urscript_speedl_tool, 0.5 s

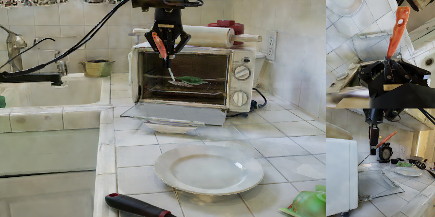R 10 162 965, -2 100 -4, -93 -1 38, 6. Camera 330, 0 29 96, 100 0 0

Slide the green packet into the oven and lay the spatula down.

speedl(in_tool([0.004, 0.000, -0.001, 0.01, 0.01, 0.01]), a=5)
rq_move(255)
